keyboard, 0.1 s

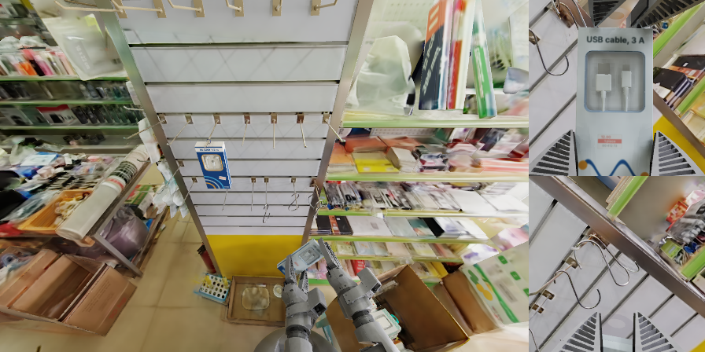R 224 682 365, -18 14 97, 63 78 0, 33. L 120 761 319, 14 35 93, 66 67 -35, 82. Camera 1901, -1 66 75, 100 1 0

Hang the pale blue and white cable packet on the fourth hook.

R> z20 L> a1 x3
